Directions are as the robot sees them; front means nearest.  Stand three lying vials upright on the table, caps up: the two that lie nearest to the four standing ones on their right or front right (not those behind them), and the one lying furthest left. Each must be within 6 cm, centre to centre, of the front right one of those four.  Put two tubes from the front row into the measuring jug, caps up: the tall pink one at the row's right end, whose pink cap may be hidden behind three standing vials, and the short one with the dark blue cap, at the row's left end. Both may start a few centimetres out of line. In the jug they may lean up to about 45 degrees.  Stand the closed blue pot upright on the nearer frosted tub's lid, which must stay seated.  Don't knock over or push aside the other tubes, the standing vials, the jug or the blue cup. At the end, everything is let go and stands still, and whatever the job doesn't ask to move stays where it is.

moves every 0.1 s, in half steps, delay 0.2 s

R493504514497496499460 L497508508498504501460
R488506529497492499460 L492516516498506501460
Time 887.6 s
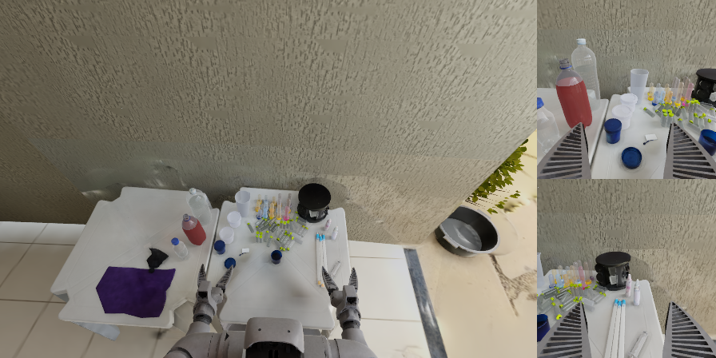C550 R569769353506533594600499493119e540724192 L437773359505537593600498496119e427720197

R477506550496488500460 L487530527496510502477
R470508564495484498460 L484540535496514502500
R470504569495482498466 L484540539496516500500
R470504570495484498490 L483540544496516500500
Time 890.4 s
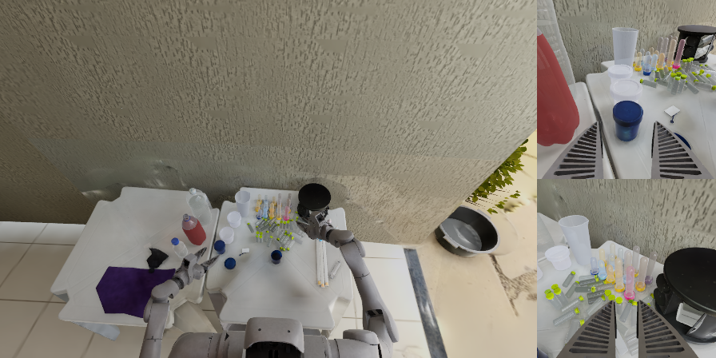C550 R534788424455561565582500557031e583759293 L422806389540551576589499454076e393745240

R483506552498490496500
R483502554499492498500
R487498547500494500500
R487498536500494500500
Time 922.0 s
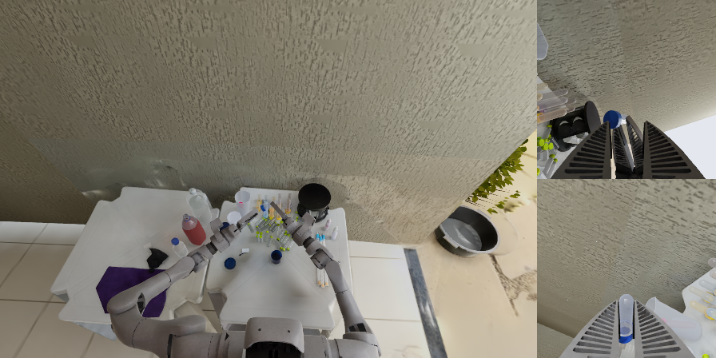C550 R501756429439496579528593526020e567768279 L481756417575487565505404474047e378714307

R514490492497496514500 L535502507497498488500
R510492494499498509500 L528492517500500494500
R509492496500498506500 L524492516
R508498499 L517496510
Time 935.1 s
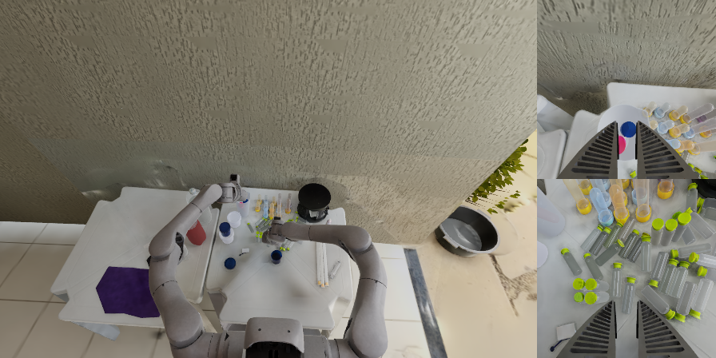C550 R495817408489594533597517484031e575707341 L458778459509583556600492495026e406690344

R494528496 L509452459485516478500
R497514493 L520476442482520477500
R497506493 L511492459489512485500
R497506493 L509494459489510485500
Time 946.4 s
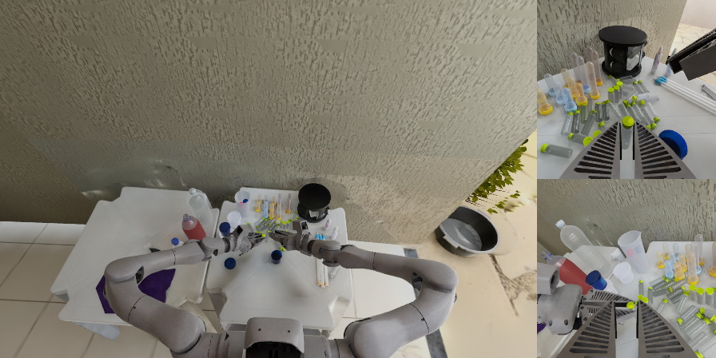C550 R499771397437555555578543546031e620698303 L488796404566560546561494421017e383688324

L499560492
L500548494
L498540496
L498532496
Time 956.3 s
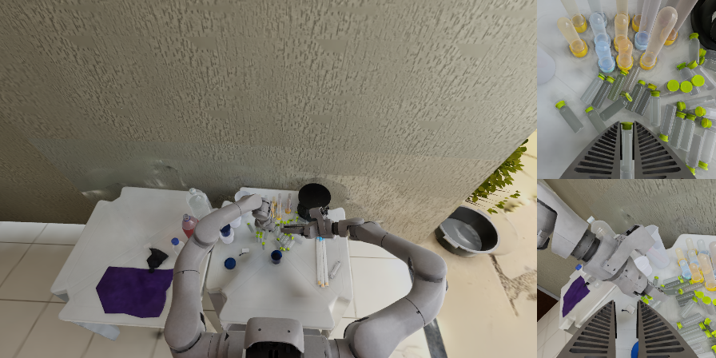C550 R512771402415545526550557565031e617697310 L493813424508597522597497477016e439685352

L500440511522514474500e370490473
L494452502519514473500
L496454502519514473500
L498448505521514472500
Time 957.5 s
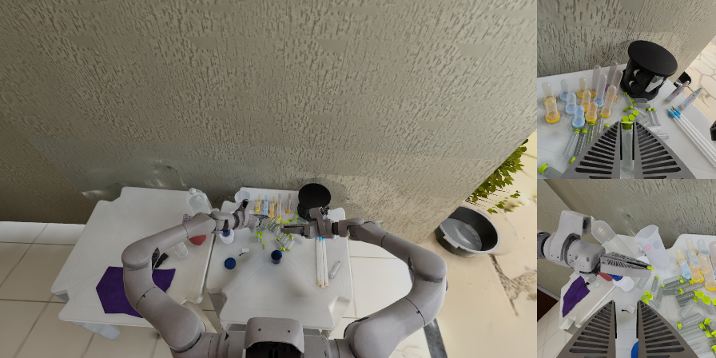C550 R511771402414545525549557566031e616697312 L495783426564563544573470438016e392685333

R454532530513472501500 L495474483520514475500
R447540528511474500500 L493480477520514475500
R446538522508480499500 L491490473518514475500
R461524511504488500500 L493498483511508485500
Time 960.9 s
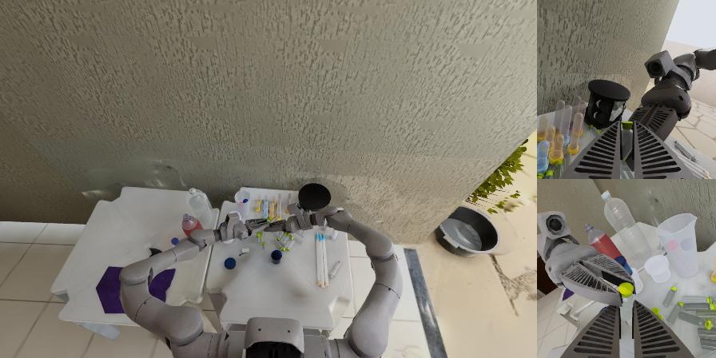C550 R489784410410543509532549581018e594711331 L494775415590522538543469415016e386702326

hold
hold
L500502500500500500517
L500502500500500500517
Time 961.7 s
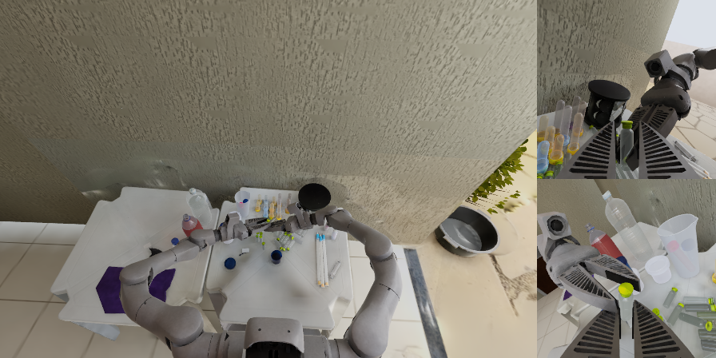C550 R489784410410543508531549581018e593711332 L494775415590522538543469415032e386702326

hold
R508496499 L492498497
R516492498 L484496493
R526498500505502496500 L466492486
R531506502510502494500 L453488480
R521526509521502487500 L455490484
R510544513528502484500 L464492487
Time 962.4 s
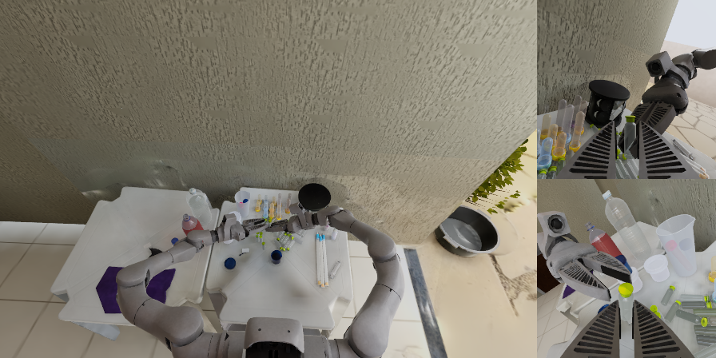C550 R492784410411545509532547582018e595710330 L489774413590522538543469415032e384701323

R500550511532502483500 L482496492
R498554512532502483500 L493498499
R495554509530500483500
R495556509530502483500e507524486
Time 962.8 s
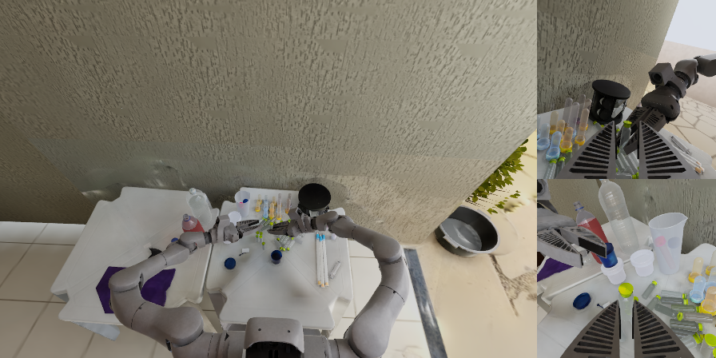C550 R494793413417552520538525589018e599709328 L484773411590522538544469415032e381699320

R494564502523502486500e499538487
R497570499514502492500
R497548499509500496500
R495540498
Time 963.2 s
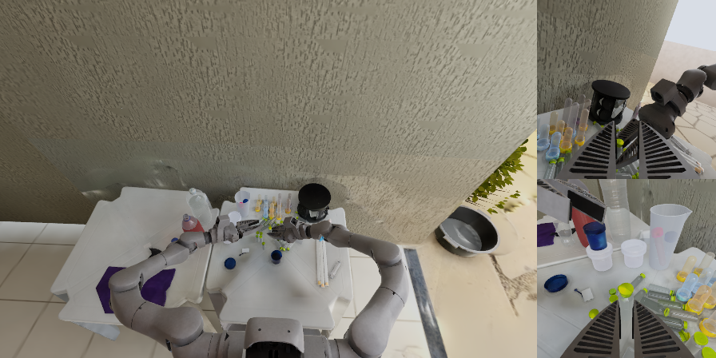C550 R494805415424557531540504591018e599714326 L484773411590522538543469415032e381699320

R500544500
R499544498
R497534497
R495526498
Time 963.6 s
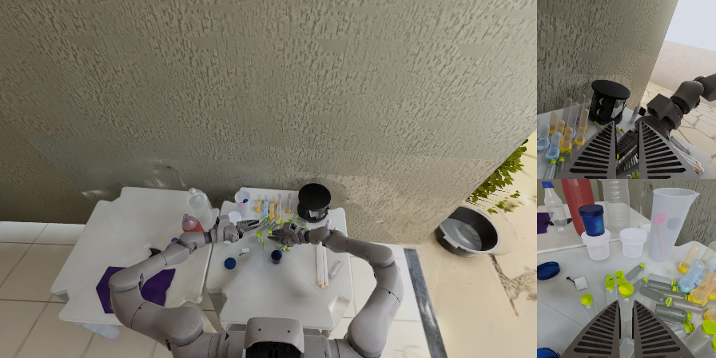C550 R494814415425557533540500592018e597719326 L484773411590522538543469415032e381699320

R497514499
R497510499
R498510501
R496510500
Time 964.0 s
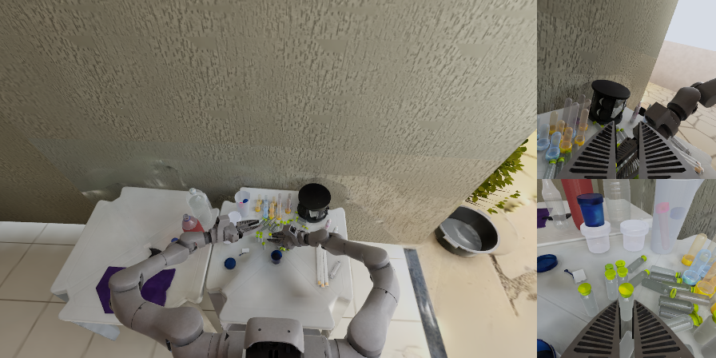C550 R494820414425557533540501592018e595723325 L484773411590522538543469415032e381699320

R496508502
R496508502
R498508501
R497508499
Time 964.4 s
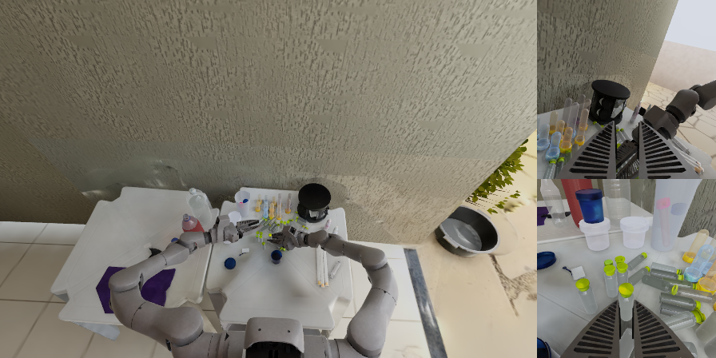C550 R494822414425557533540501592018e593725325 L484773411590522538543469415032e381699320

R498504501
Le503492507
Le503492507
L503486507
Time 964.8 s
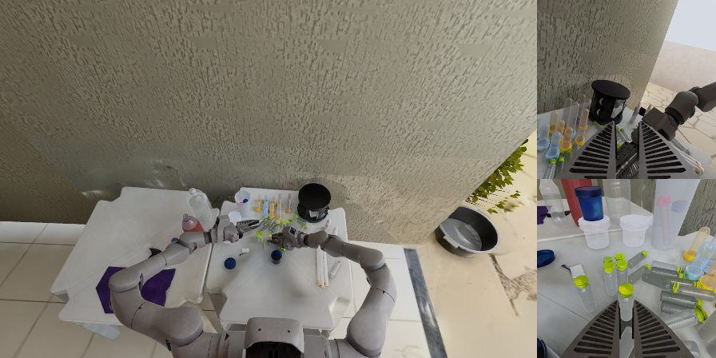C550 R494823414424557533540500592018e593726325 L483774410590522538543469415032e381699320

L501496502
L500506496
L501504497
hold
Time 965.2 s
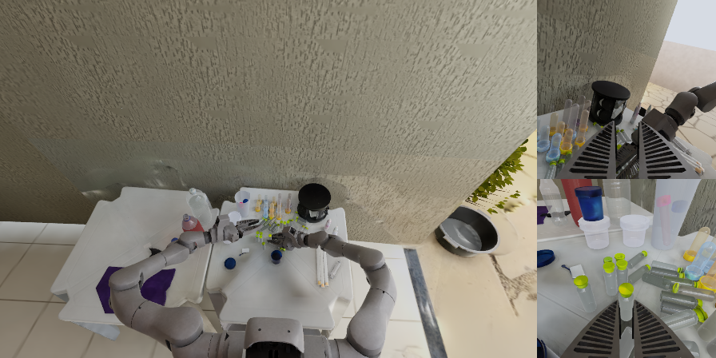C550 R494823414424556533540500592018e592726325 L484773411590522538543470415032e381698320

hold
hold
R500500500500500500515 L489494500
R500500500500500500515 L478488500
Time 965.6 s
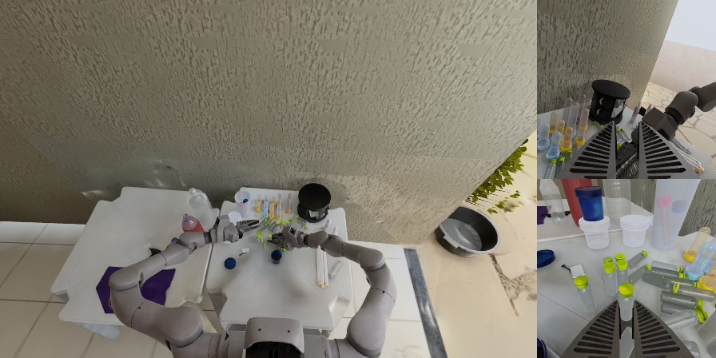C550 R494823414424556533540501592018e593726325 L484773411590522538543469415032e381698320

R504490498500500500510 L456478503
R507480497 L439472503
R511482500 L447476507
R520474496 L445474509
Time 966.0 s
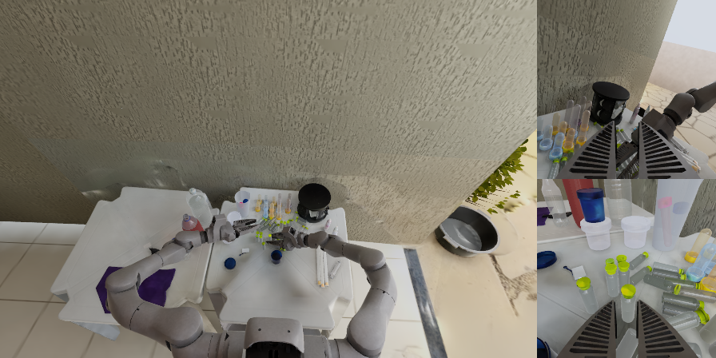C550 R493822414424556533540501592031e593725325 L479769410590521537543469415032e380696318

R525460492498502496500 L438468506
R526452496 L435468509
R520452501498510494500 L435468509
R514452503494516491500 L432466508
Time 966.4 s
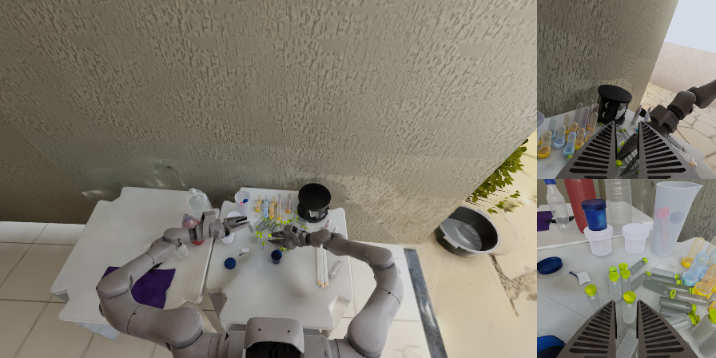C550 R495815412424556533540501592031e598719324 L468764411590522538543469415032e377693314

R509454501493514492500 L434468508
R497458508489522489500e512464502 L445474507
R486462512485530485500e495468515 L453478506
R466472512484532483500 L474486504
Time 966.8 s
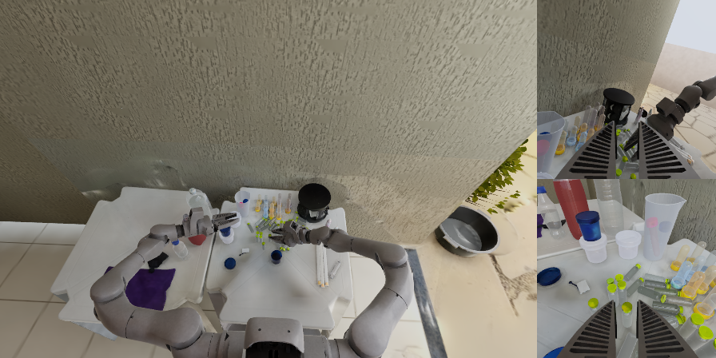C550 R497806413431561538549502587031e602711324 L456758412590522538543469415032e376690310

R454486514484530483500 L488494503
R437494515484528483500 L496498502
R432500519484530483500
R430502520484530483500
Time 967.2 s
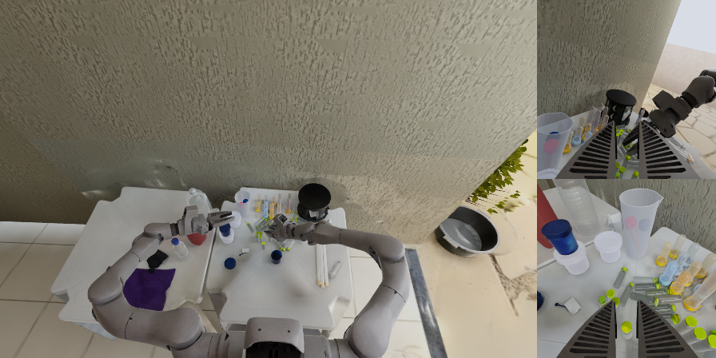C550 R490801418448572546570505572031e595706331 L452755412590522538543470415032e375689309

R433506516484526483500
R453506506491514489500e417516523
R461512505494510491500e431522511
R474524506492514490500
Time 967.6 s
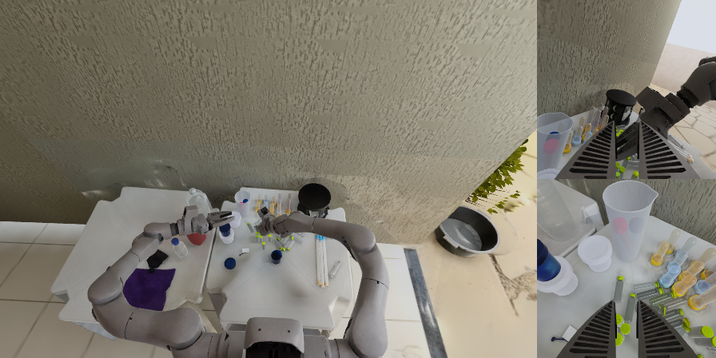C550 R477800424467582547584502555031e573707341 L451755412590522538543469415032e375689309

R467518505491512493500
R473514502493508494500
R483516500497504497500
R488516498
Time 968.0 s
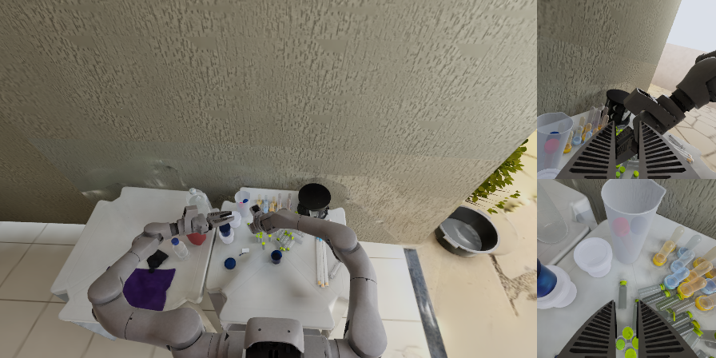C550 R473803427475585546588500547031e562709343 L451755412590522538543469415032e375689309

R496516500
R498514501499502498500
R500514500
R500514500
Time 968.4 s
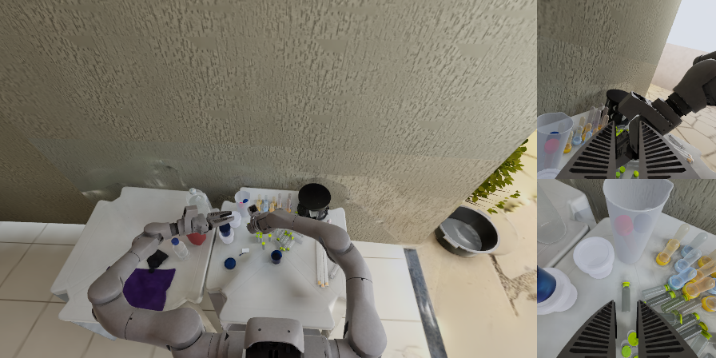C550 R471806427476586546589500546031e557711343 L451755412590522538543469415032e375689309

R500514500
R500514500
R502510499
R502506499
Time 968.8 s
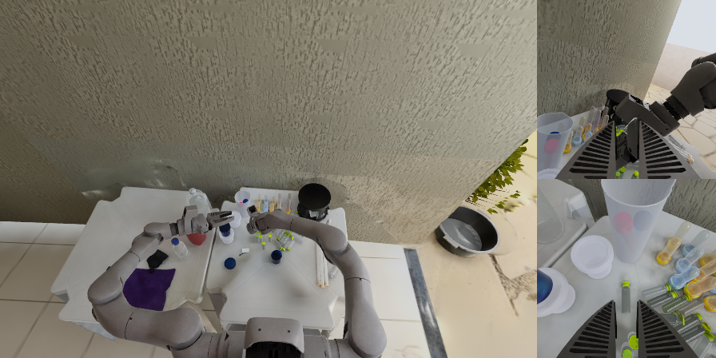C550 R470808428477586546589500545031e555712343 L451755412590522538543469415032e375689309

hold
hold
R504502498
R504502498
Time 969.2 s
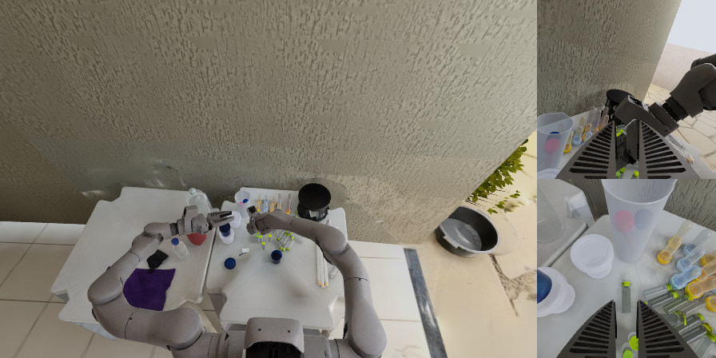C550 R470809427477586546589500545031e554713342 L451755412590522538543469415032e375689309

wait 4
R499514503500500500496
R497526508
R495540509
R492542507
R491538506
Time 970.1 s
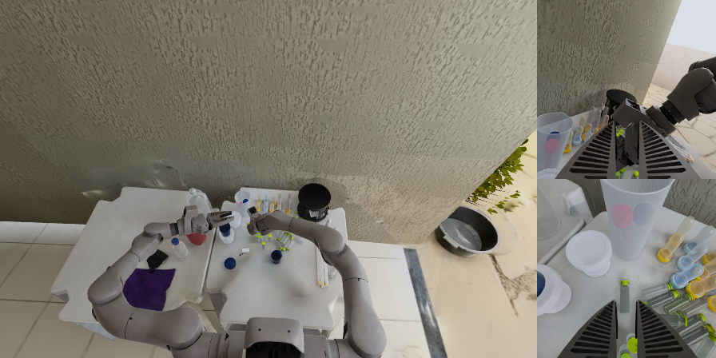C550 R470812429477586546589500546028e553714342 L451755412590522538543469415032e375689309

R491530506
R493524505
R496514502
R496512502
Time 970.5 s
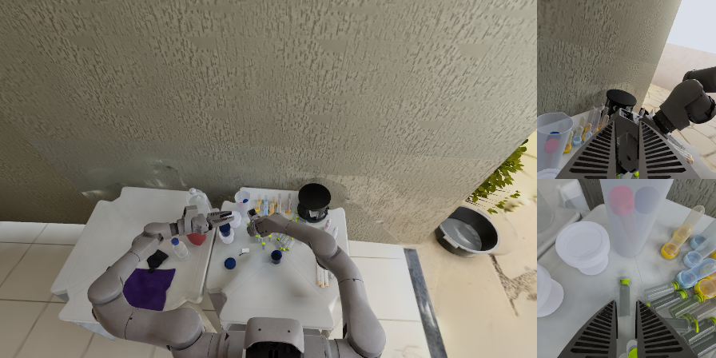C550 R470819430477586545589500546027e548718340 L451755412590522538543469415032e375689309

R497512503
R497512503
R497512503
R497512503
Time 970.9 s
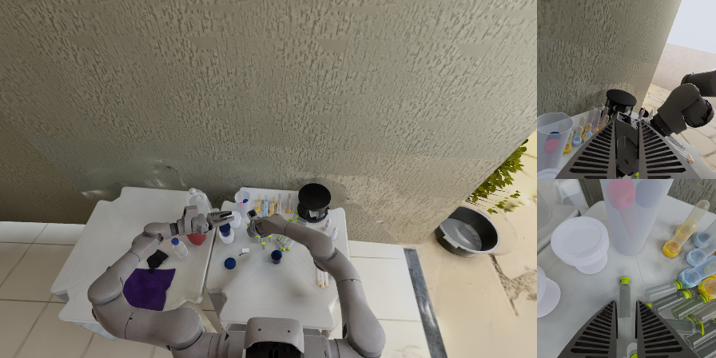C550 R469821430477586545589500546027e546720339 L451755412590522538543469415032e375689309

R494512502
R496508502
R497504499
hold
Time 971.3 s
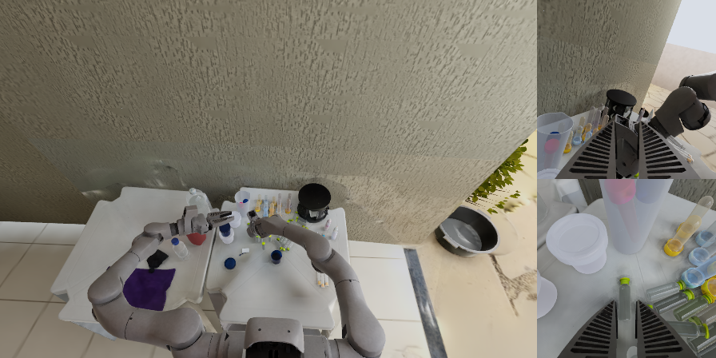C550 R469824431477586545589500545027e544721338 L451755412590522538543469415032e375689309

Re491508495
Re491508495
R502506495
hold
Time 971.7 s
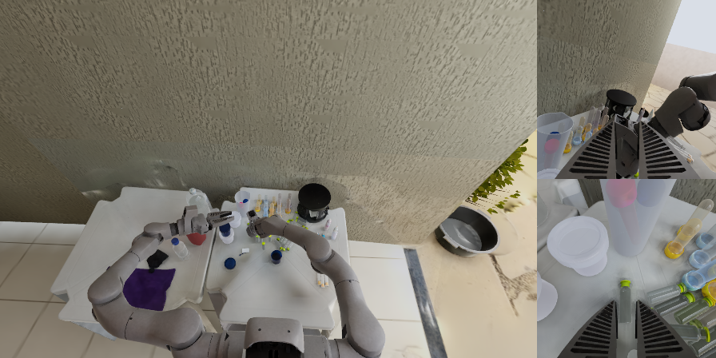C550 R468823431477586546589500546027e544722338 L451755412590522538543469415032e375689309

hold
hold
hold
hold
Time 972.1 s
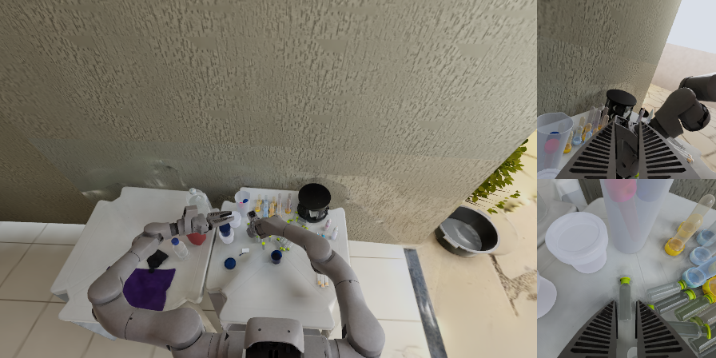C550 R469824431477586545589500545027e544722338 L451755412590522538543469415032e375689309

hold
R500500500500500500485
R500500500500500500485
R500500500500500500494
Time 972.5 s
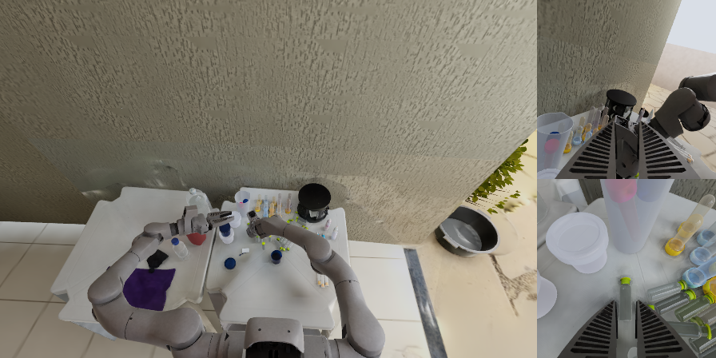C550 R469824431477586545589500545019e544722338 L451755412590522538543469415032e375689309

hold
R500486500
R500470500
R496446502501500502506
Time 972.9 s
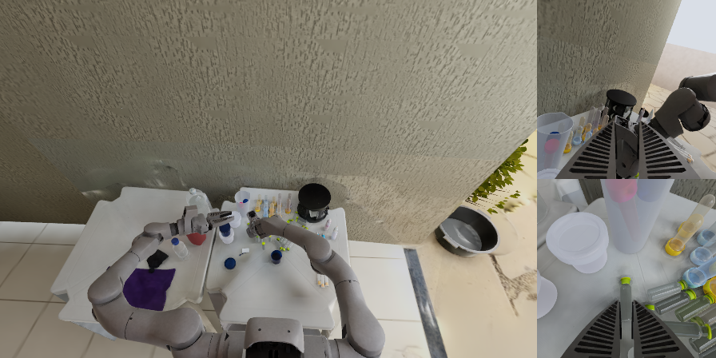C550 R469824431477586545589500546016e544722338 L451755412590522538543469415032e375689309

R497428503504498505500
R500434504504498505500
R503432507511496511500
R499424507517494515500e587496501
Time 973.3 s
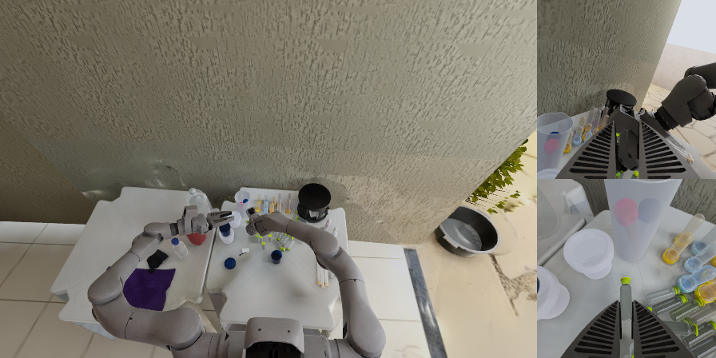C550 R468814430476585546589500547016e551718340 L451755412590522538543469415032e375689309

R504436509516496513500e572502496
R506446500517494515500 L522502495486500503500
R502434499523490519500 L543502489472498505500
R504448500516494517500 L539496490478500505500
